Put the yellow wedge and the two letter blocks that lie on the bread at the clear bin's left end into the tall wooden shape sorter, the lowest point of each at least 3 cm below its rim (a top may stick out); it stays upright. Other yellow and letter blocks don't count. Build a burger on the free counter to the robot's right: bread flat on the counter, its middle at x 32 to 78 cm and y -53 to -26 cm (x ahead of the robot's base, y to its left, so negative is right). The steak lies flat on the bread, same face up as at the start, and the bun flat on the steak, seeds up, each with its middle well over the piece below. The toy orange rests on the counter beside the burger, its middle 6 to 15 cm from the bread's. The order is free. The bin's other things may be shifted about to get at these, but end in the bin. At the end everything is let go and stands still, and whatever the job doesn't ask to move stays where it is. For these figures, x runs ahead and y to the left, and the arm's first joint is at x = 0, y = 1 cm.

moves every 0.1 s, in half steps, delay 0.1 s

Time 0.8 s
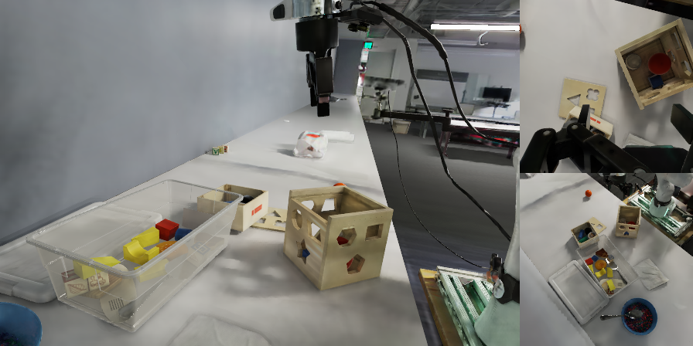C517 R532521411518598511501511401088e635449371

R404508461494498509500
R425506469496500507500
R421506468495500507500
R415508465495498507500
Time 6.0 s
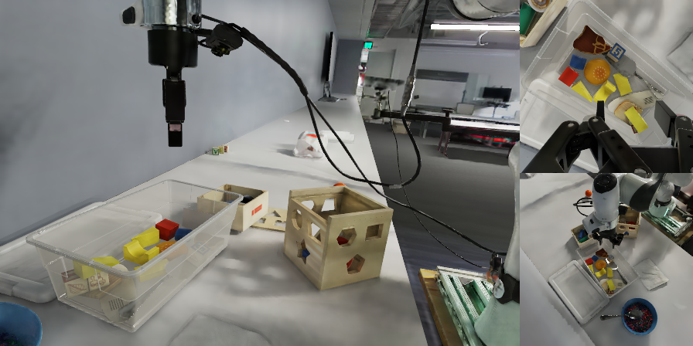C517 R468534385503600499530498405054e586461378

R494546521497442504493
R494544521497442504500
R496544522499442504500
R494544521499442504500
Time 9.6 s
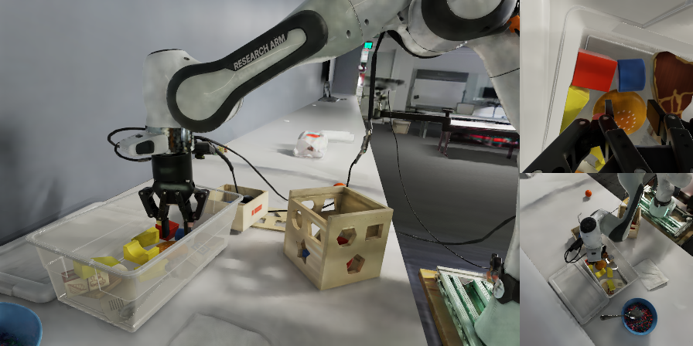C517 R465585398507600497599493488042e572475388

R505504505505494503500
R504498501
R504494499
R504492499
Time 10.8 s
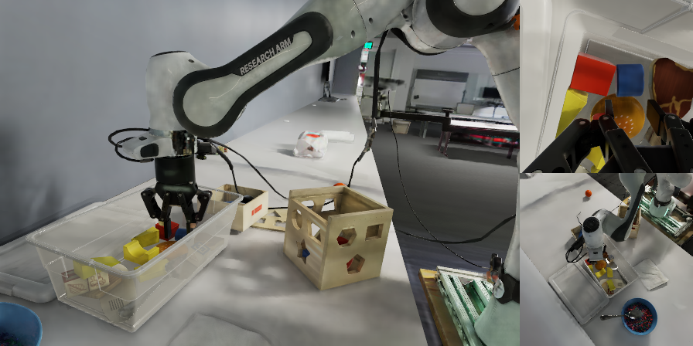C517 R466586399506600500599494491042e573474388

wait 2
R499502506
R502506513
R503506517
R502508519
R501508515
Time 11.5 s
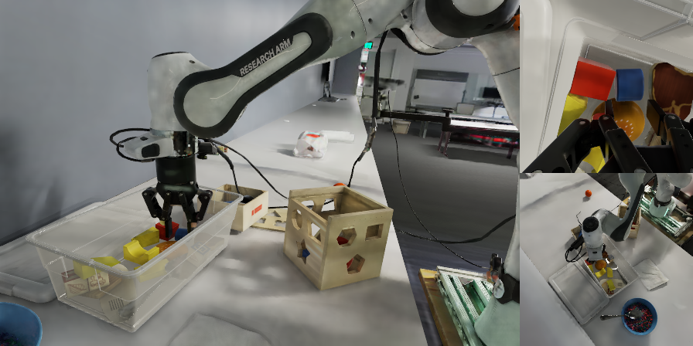C517 R466586401506600501599494491042e573474388

R501508515
R499508516
R499508516
R498508512
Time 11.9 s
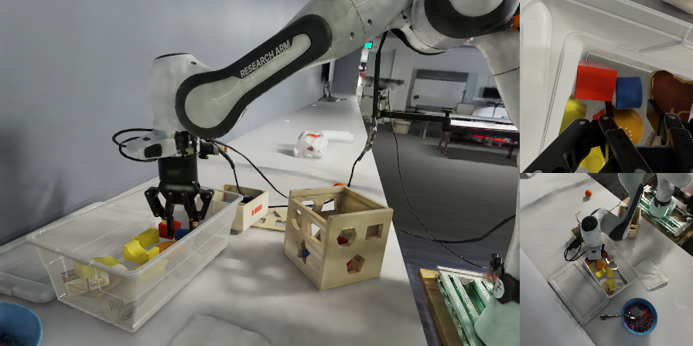C517 R467587403506600501599494491042e573474388

R497508505
R498508502
R496508501
R496508501
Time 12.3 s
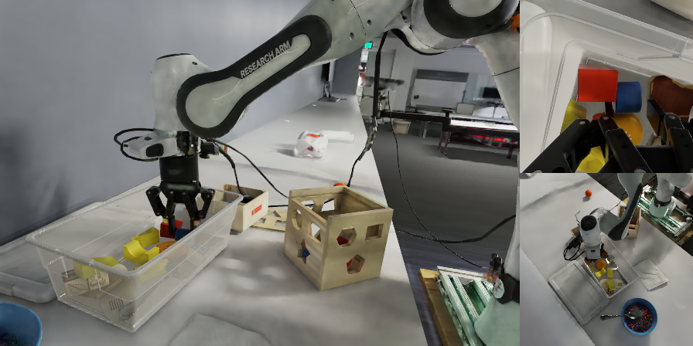C517 R467587404506600501599494491042e573474388

R496506499
R496504497
R495500495
R495498495
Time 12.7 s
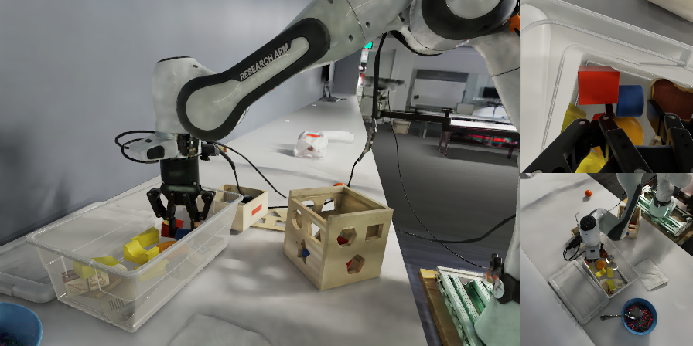C517 R467588404506600501599494491042e573474389

R495498497
R496498497
R496498499
hold
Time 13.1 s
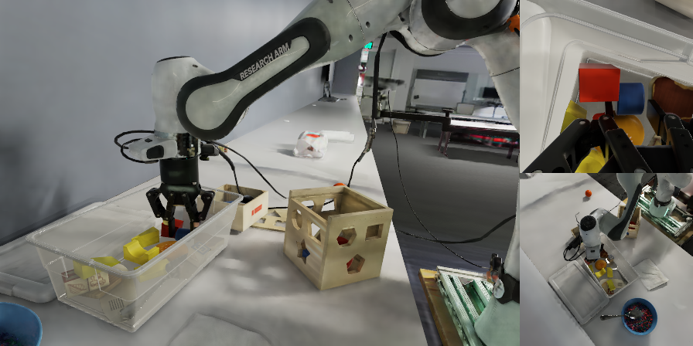C517 R467588404505600500599495491042e573474389

hold
hold
hold
hold
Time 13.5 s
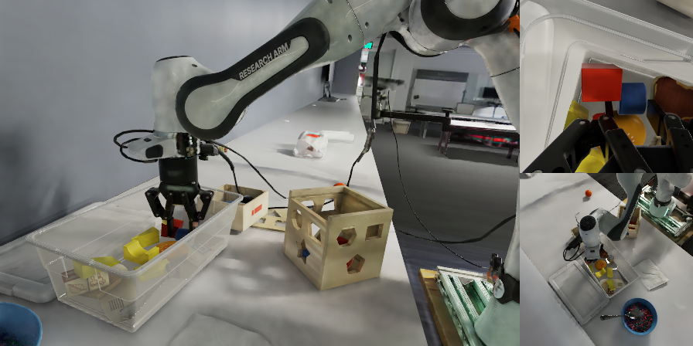C517 R466588404505600500599495491042e573475389

hold
hold
R502498498498500500460
R502500498498500500460
R502500498498500500460
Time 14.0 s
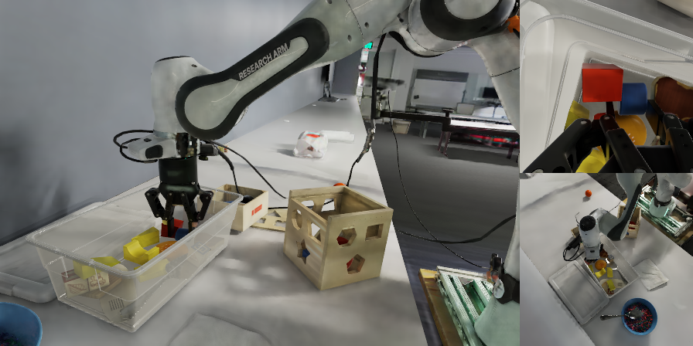C517 R466588404505600500599495491036e572475389

R502500498498500498469
R502500498500500498471
R502500498500500500471
R502500498500500500471
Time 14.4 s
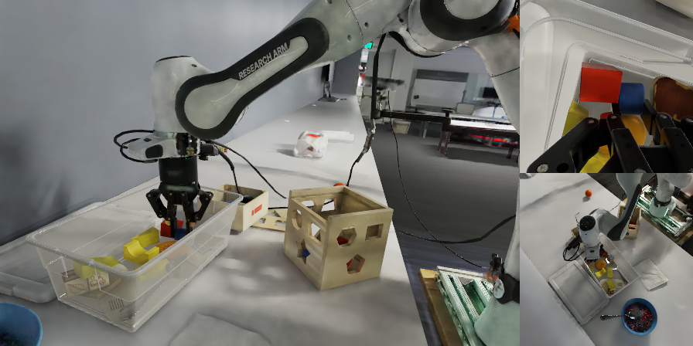C517 R466588404505600500599495491029e573474389

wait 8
R504454493
R507410485
R503374462500504500490
R499352445502506502490
R494374429502512502490
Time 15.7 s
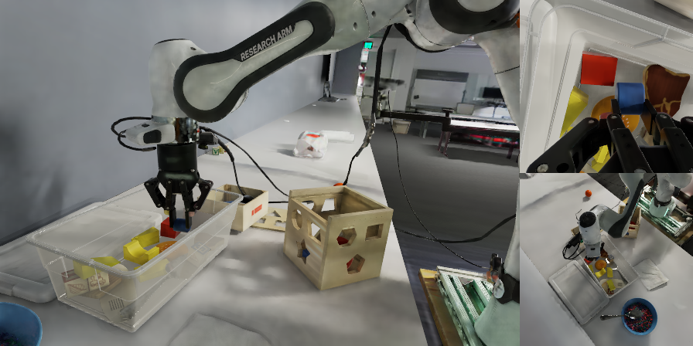C517 R466578401506600499599494491029e575472388

R487406420504516503490
R483436419504518501490
R486464446504514501490
R482472447502516500490
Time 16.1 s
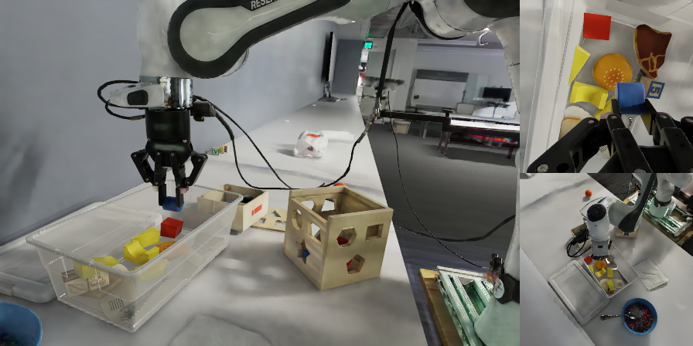C517 R464563388504600499599496487029e579468383

R478472445504518503490
R472466433504520503490
R476472446504516503490
R475472442504516501490
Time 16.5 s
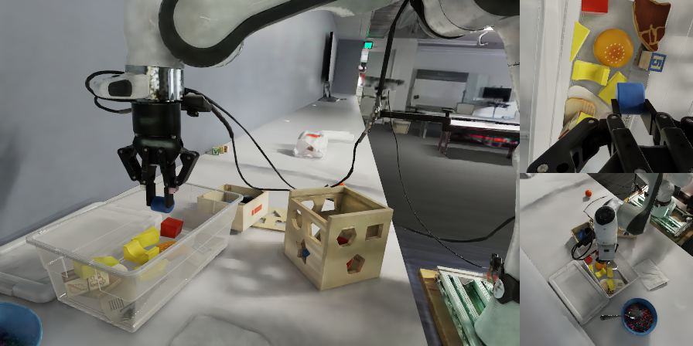C517 R462560378503600499598497481029e578468380

R471474441504518501490
R467472432504520503490
R469480449504516503490
R468498447504516503490
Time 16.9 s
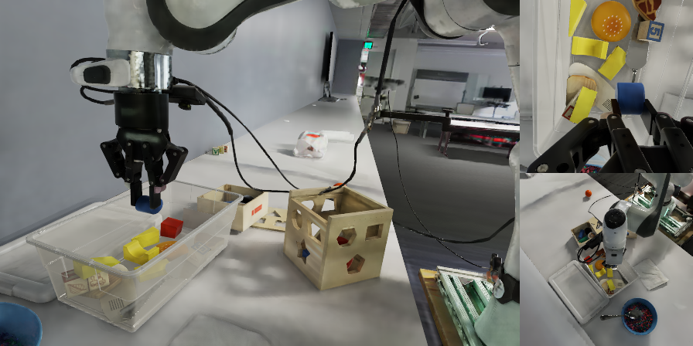C517 R460556367502600498597498476029e577468377

R465514442504518501490
R463524438506518501490
R467550451506516501490
R471572472508512502490
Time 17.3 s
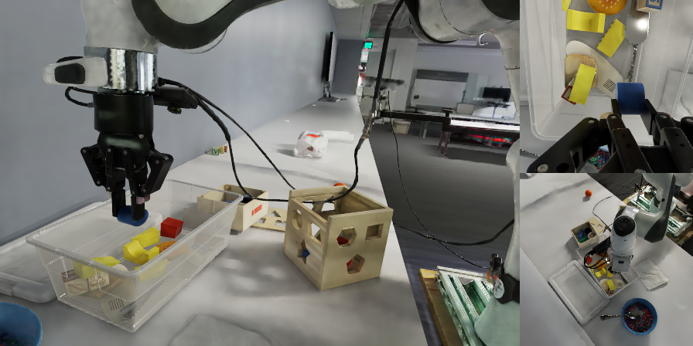C517 R457557357502600497595497470029e574471374

R473588493507510504490
R472568509509508506490
R477570514509506506490
R483568515509506506490
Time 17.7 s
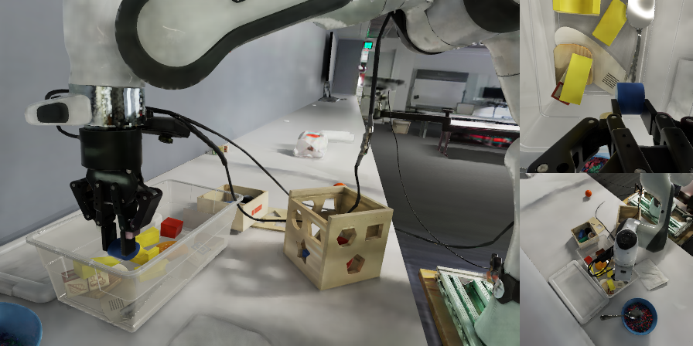C517 R455568352503600496595496468029e570475373

R487566516509504506490
R489550516509504506490
R488544518509504506490
R488538520511504506490
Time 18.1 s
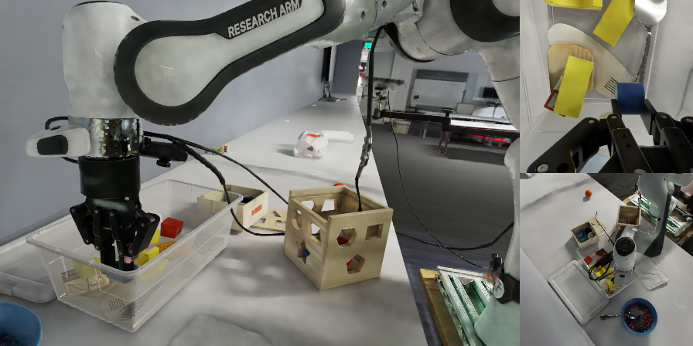C517 R455577352504600496594495467029e567478373

R490534520511504506490
R490532520511504506490
R490530518509504506490
R490526518509504506490
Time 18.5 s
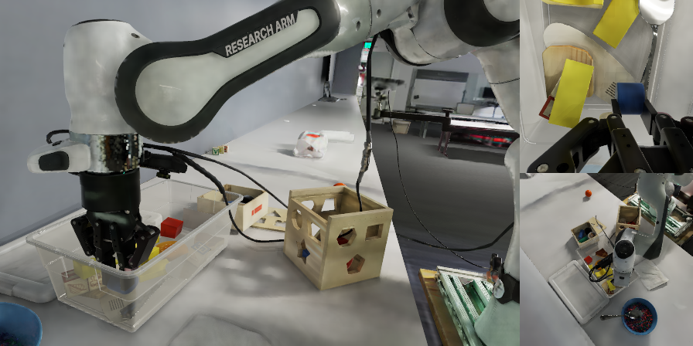C517 R455581352504600496594495467029e566479373

R488526518509504508490
R488524518511504508490
R490524518511504506490
R492518519511504506490
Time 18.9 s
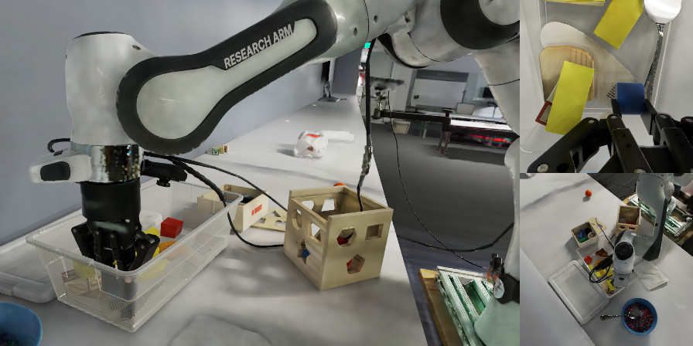C517 R455585352503600496594496467029e565480373

R490512518509504506490
R490508518509504506490
R490506518509504506490
R490506518509504506490
